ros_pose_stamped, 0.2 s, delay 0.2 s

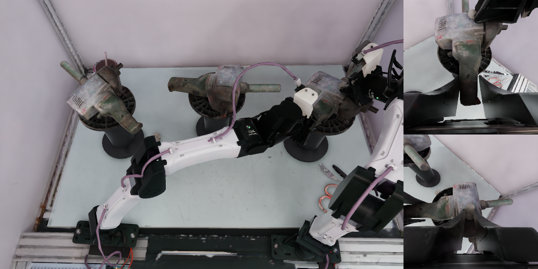R 383 -384 319, 74 50 -45, 64 -73 24, 24. L 301 -281 247, 63 -71 -31, -71 -69 13, 47. Camera -192 -49 967, 52 8 -85, 8 -100 -4
right_pose: {position: {x: 0.3826, y: -0.3837, z: 0.3186}, orientation: {x: -0.772, y: -0.357, z: -0.520, w: 0.084}}
right_gripper: {position: 0.0243}
left_pose: {position: {x: 0.3013, y: -0.2815, z: 0.2468}, orientation: {x: 0.760, y: -0.280, z: 0.517, w: 0.276}}
left_gripper: {position: 0.0469}

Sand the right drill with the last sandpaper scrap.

right_pose: {position: {x: 0.3707, y: -0.3978, z: 0.3123}, orientation: {x: -0.791, y: -0.327, z: -0.509, w: 0.091}}
right_gripper: {position: 0.0000}
left_pose: {position: {x: 0.3027, y: -0.2795, z: 0.2465}, orientation: {x: 0.762, y: -0.282, z: 0.515, w: 0.272}}
left_gripper: {position: 0.0008}
